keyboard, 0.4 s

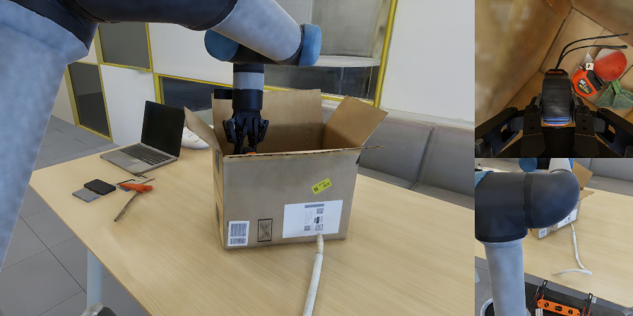R 20 301 739, -4 98 -21, 77 16 61, 32. Camera 538, 0 39 92, 100 0 0

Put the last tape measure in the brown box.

> a1 f74 x32
